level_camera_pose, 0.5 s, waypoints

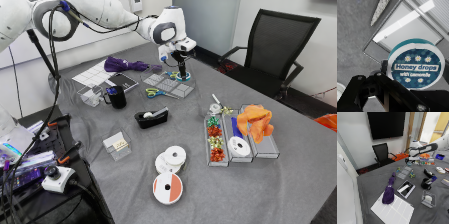R 52 536 864, 14 99 0, -4 1 100, 78. Camera 632, -4 68 73, 100 6 0
R513634466514599500496501600078

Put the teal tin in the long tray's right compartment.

R513642466514599500496500600038
